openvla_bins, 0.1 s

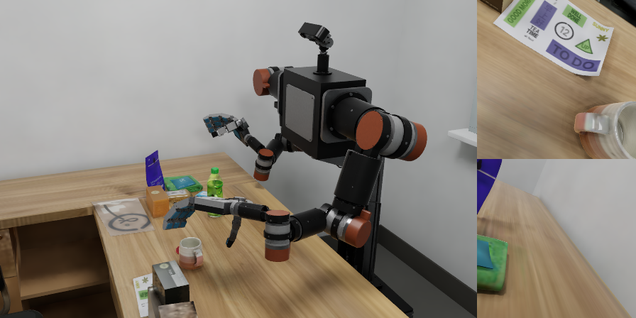R -117 -118 2360, -87 46 -17, 23 8 -97, 141, tips -102 -34 149, -164 -200 127, -134 -218 125, -105 -236 123. L -85 249 1598, -16 98 10, -98 -17 10, 145, tips -105 36 147, -157 205 127, -127 221 126, -96 236 126. Camera 914, 0 -94 -34

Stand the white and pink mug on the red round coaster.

128 128 128 128 128 128 253 128 128 128 128 128 128 128 128 128 128 128 128 117 123 141 135 123 118 254 128 128 128 128 128 128 128 128 128 128 128 128
